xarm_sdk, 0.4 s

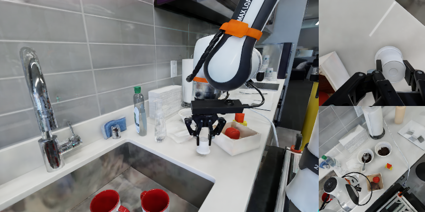R 311 3 54, 0 -1 -100, 78 62 -1, 33. Camera 97 456 353, 65 -70 -31, -74 -67 -4
arm.set_servo_cartesian([310.6, 3.4, 54.0, -179.7, 0.2, 128.6])
arm.set_gripper_position(331)

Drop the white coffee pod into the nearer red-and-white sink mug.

arm.set_servo_cartesian([322.1, 76.6, 66.5, -179.8, -0.3, 128.6])
arm.set_gripper_position(292)
